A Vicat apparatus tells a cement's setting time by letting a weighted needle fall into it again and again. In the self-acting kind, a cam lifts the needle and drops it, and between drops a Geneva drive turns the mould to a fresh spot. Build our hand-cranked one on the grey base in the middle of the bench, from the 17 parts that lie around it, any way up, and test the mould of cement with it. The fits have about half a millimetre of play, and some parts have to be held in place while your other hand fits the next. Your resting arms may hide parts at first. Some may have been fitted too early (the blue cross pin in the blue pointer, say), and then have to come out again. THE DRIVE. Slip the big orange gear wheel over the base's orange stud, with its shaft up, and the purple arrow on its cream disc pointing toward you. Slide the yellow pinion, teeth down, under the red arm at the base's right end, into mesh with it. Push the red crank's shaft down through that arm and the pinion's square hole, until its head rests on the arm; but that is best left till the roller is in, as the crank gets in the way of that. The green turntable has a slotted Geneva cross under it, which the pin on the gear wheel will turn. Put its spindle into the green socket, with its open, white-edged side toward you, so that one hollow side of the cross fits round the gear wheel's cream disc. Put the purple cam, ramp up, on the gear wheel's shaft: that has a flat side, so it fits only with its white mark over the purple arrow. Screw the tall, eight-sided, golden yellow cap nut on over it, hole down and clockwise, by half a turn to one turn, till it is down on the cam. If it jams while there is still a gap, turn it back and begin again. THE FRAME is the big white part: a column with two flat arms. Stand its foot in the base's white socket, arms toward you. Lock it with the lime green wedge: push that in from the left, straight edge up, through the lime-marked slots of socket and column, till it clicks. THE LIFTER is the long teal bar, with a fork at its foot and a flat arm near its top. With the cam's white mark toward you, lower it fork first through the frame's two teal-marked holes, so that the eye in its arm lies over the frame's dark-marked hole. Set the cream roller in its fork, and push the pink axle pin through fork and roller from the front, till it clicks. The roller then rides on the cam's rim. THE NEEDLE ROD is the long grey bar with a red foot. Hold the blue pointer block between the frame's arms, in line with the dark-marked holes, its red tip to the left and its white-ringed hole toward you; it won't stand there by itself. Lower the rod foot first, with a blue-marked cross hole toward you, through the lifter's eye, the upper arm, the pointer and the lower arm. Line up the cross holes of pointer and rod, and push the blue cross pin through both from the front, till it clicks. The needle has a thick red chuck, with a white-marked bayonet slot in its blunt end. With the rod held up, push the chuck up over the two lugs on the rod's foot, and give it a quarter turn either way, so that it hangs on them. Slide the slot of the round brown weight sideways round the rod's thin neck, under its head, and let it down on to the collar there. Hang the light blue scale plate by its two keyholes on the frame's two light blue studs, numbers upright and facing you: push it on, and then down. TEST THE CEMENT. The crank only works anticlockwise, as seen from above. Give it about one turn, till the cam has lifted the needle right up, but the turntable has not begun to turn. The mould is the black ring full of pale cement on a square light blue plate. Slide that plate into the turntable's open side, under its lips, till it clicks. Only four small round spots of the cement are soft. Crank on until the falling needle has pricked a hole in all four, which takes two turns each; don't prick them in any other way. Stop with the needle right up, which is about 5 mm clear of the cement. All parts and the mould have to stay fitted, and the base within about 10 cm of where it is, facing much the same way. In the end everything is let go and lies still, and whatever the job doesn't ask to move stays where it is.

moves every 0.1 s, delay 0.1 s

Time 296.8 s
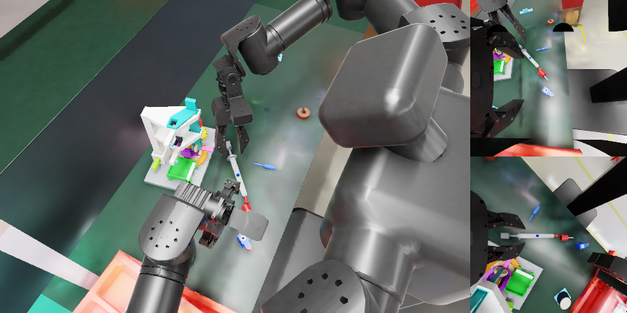C558 R500704384508596473404500470038e570612438 L495693332512592538467540414108e473630228

L486494495500483490500e510497482
L487494495501483489500
L485494495501483489500
L485494494500483489500
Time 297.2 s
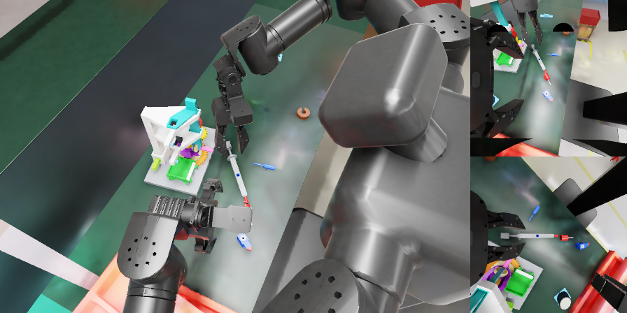C558 R500704384508596473404500470038e570612438 L490690331516589542492544410108e476628222

L485494494500483490500
L485494494500483490500
L486494494500483489500
L486494495500483489500
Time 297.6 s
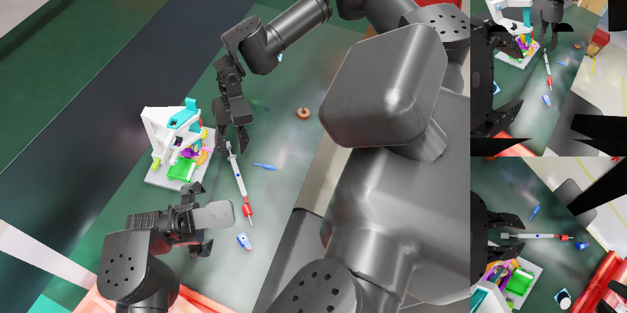C558 R500704384508596473404500470038e570612438 L484686328520586548524543413108e479623215

L485494495500484490500
L486494494500484490500
L485494494500483490500
L485494494500483489500
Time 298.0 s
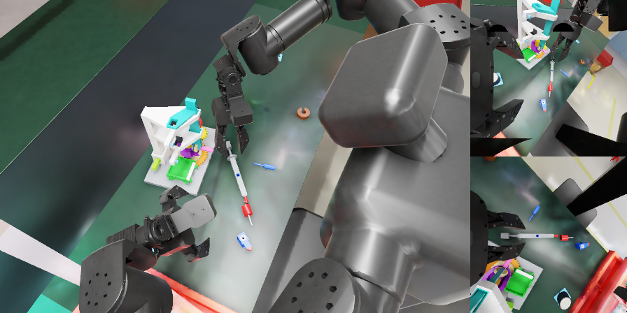C558 R500704384508596473404500470038e570612438 L478683327521582553551538422108e482619211

L486493494500483489500
L485494494500483490500
L486494494500484490500
L487494494500484489500
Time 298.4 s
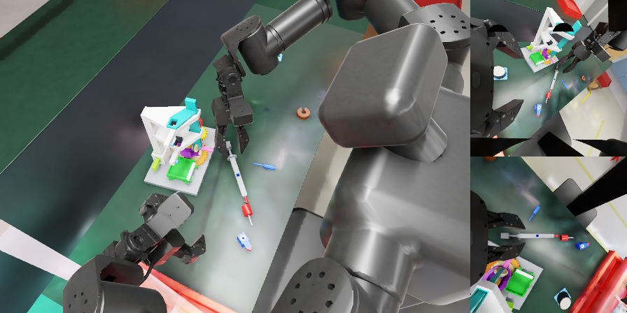C558 R500704384508596473404500470038e570612438 L473680325520579558571530436108e484615207

L485494494500483490500
L485494494500483490500
L486494494500484489500
L491497496500491494500
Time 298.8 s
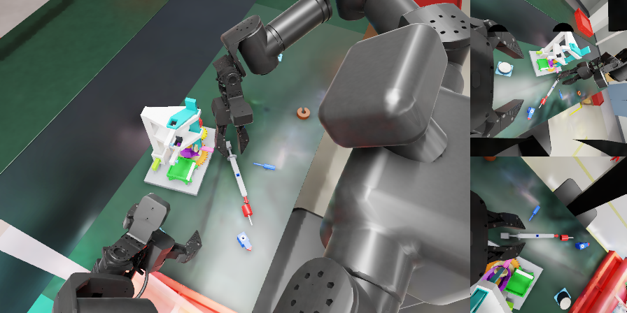C558 R500704384508596473404500470038e570612438 L468677323518575564589515458108e487611204

L491498496500492496500
L492496497500490493500
L491497496500490493500
L493498498500494497500
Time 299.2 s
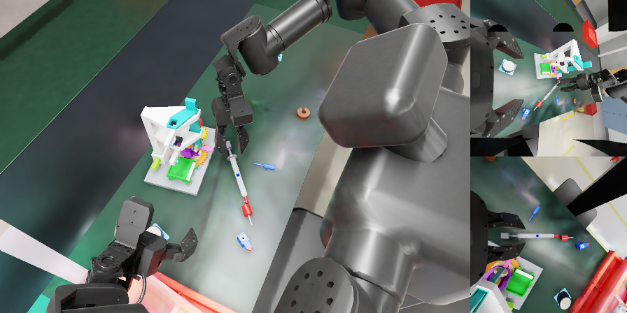C558 R500704384508596473404500470038e570612438 L465675322516573566594509468108e488609203

L494499497499495497500
L494497498500493496500
L492497497500492496500
L493497496500492495500
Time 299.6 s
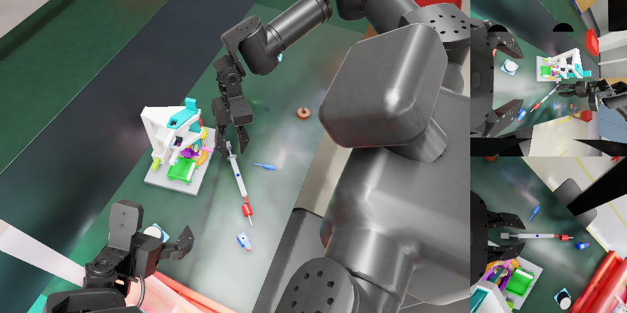C558 R500704384508596473404500470038e570612438 L462674321513572568597504477108e489608202

L495498498500494496500
L496500498
hold
hold
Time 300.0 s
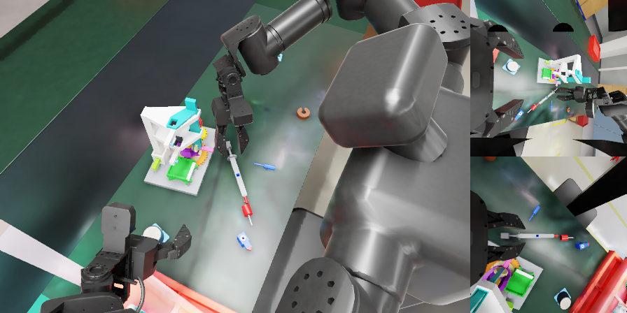C558 R500704384508596473404500470038e570612438 L461674320512572569599500483108e490607202

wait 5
R506500486499499499509
R513500472497497498509
R515500467496495498507
R516501467496495498500
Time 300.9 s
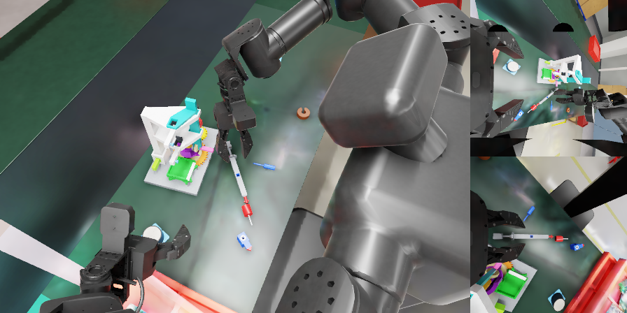C558 R504703376511595470405501467046e569612437 L461674320512572569599500483108e490607202

R516501466497496499500
R516501467497496499500
R517500466496495498500
R516501465496495498500
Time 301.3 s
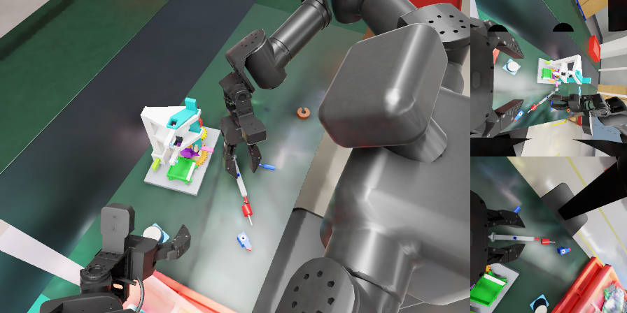C558 R510703363514593466407500462046e567614436 L461674320512572569599500483108e490607202

R515501467497495498500e493513495
R510500466496495498500e488515492
R503500462495495498500
R500500470497496499500
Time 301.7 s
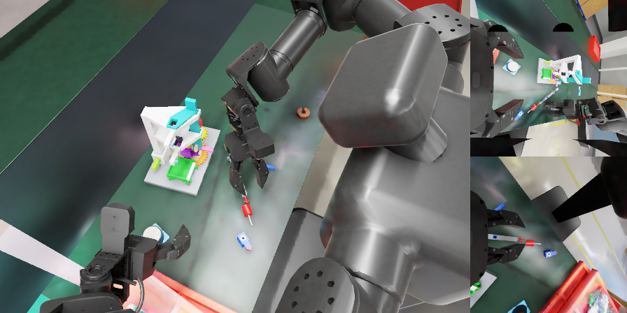C558 R514703349519591462410501456046e562618433 L461674320512572569599500483108e490607202

R492500473497496499500
R484499470496496498500
R483499471497496499500
R484501475497497499500
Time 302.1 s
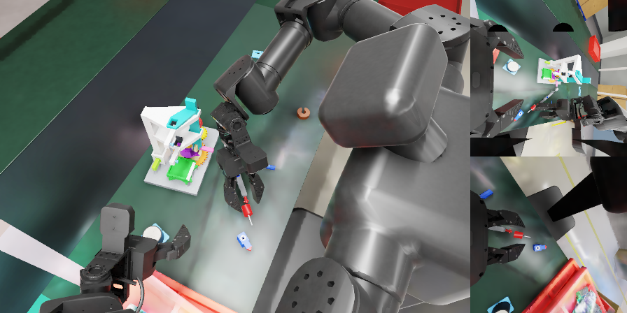C558 R509703339523589460413500451046e553621428 L461674320512572569599500483108e490607202

R486502478497497499500
R488502481498497499500
R491501484
R494501490e494509491
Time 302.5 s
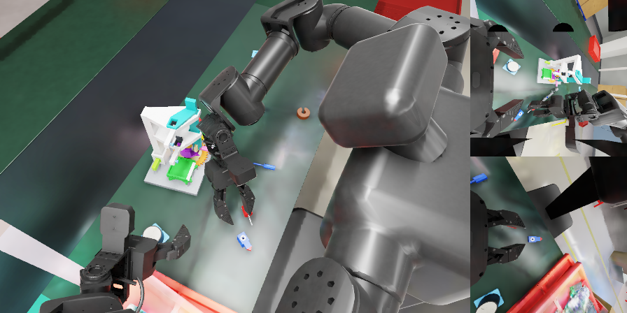C558 R504703331525587458415500448046e546624423 L461674320512572569599500483108e490607202

R498505493499499499500e498509494
R501508493
R502508493
R502508494
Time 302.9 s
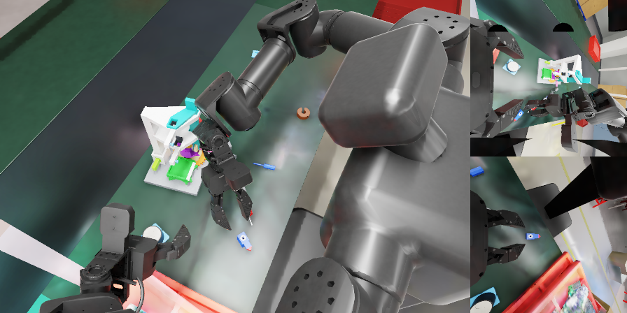C558 R504704329526587457415500447046e545626421 L461674320512572569599500483108e490607202

R501508495
R502508495
R502507496
R501505497
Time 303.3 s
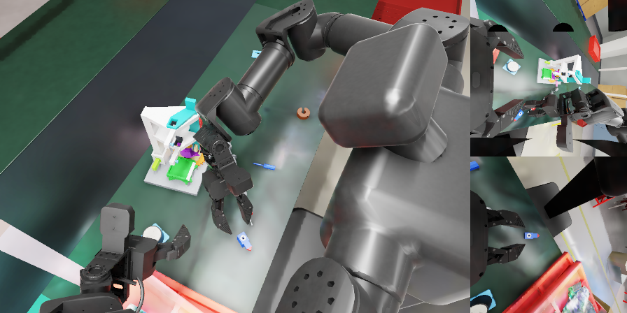C558 R504707327526586457415500447046e544627419 L461674320512572569599500483108e490607202

R501503499
R501502499
R501502499
R501502499
R501502499
hold
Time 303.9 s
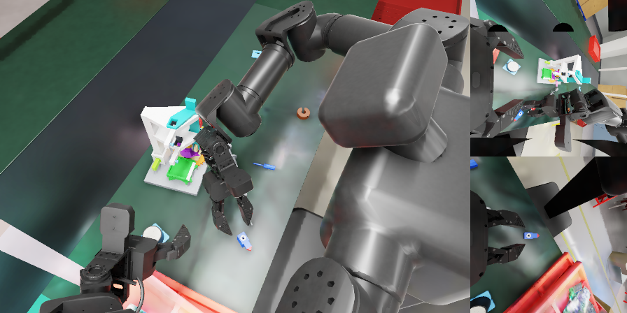C558 R504708327526587457415500448046e544628419 L461674320512572569599500483108e490607202

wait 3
R502507496
R504512493
R505512494
R503510496
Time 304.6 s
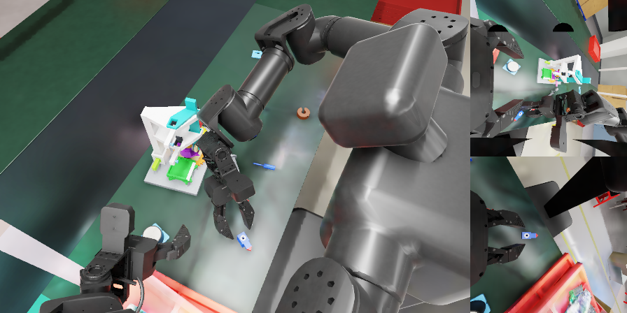C558 R506711325526587457415500447046e543629418 L461674320512572569599500483108e490607202

R502509497
R502508497
R502507497
R502505497
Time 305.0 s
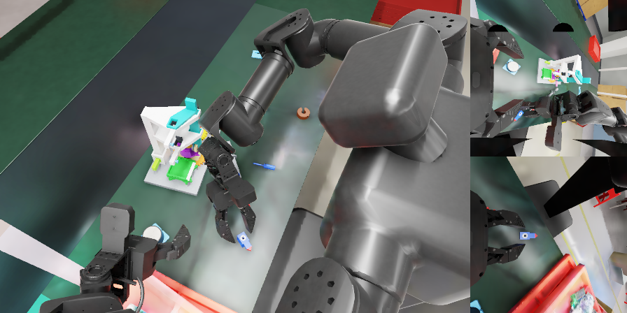C558 R506714324526587458415500447046e543631417 L461674320512572569599500483108e490607202

R502505497
R501506498
R501506498
R501503499
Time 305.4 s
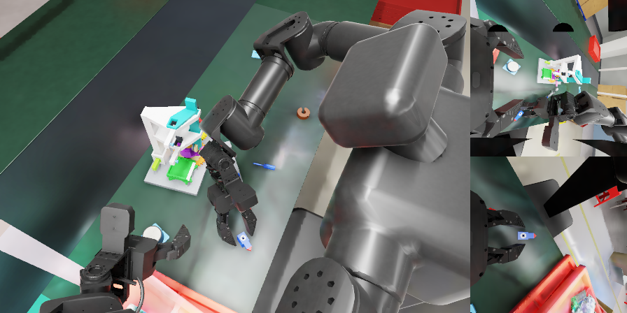C558 R507716322526587458415500447046e543632416 L461674320512572569599500483108e490607202

hold
hold
hold
R499500500500500500460
R499500500500500500460
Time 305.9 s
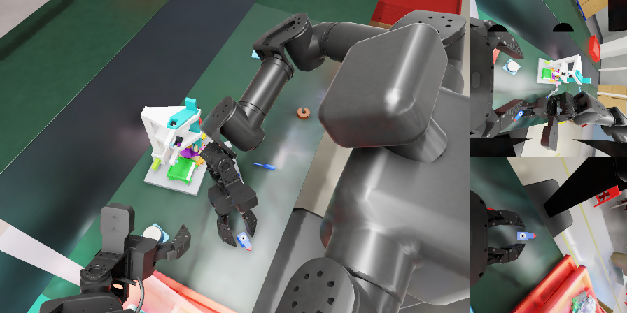C558 R507716322526587458415500447042e543632416 L461674320512572569599500483108e490607202

R500500500500500500462
R500500500500500500479
R500500500500500500479
R500500500500500500479
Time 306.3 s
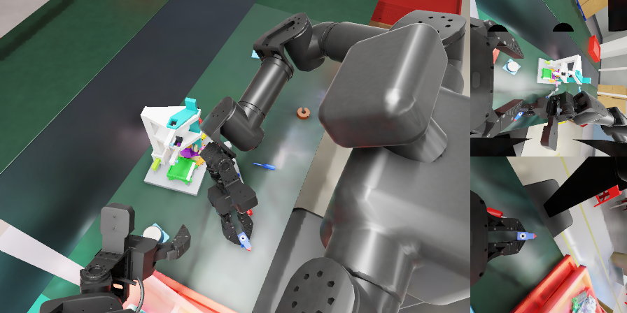C558 R507716322526587458415500447022e543632416 L461674320512572569599500483108e490607202

R500490500
R500480500
R498473501
R498473502
R498484501
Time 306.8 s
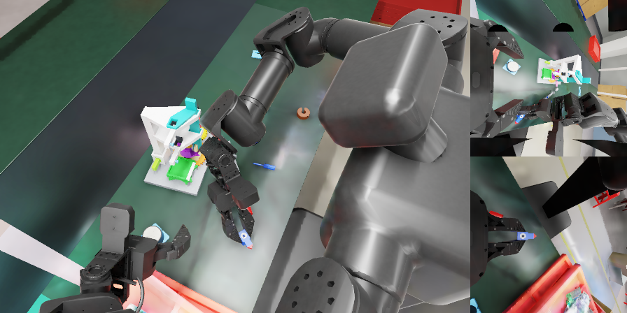C558 R508708322527587458415500447022e543630417 L461674320512572569599500483108e490607202

R498494501
hold
hold
R493492511496505506490 L513500501500495500500
R486484521492510512490 L527500501500489500500
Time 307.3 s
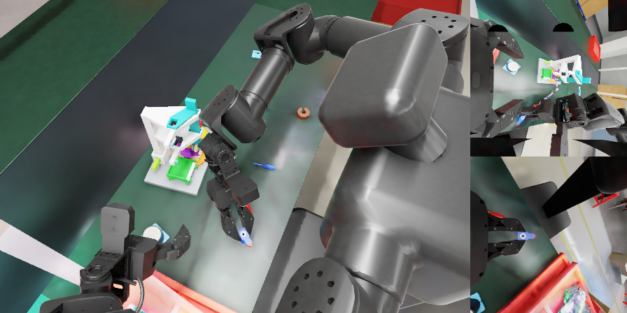C558 R506705323522586455414496449022e547628421 L461673320509572569599500488108e491605201

R484482528491512513490 L538502500500488499500
R486481526491511513490 L538502500500488499500
R485481526492511514490 L538502500500489499500
R485482527492511513490 L539501501500489499500
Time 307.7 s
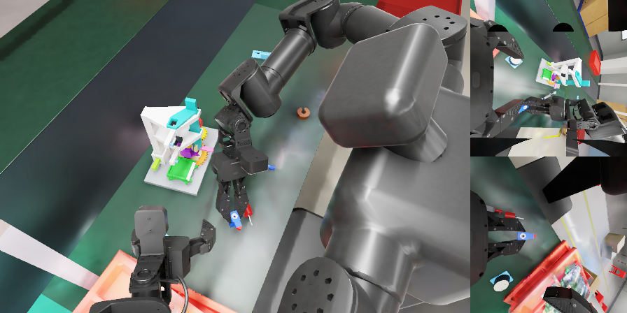C558 R499698333496581442410472466022e563625431 L474673320495571570600500507108e497599197

R486482527491511513490 L525501501500494499500
R485482527491512513490 L512501501
R486483527491512513490
R486482527491511513490
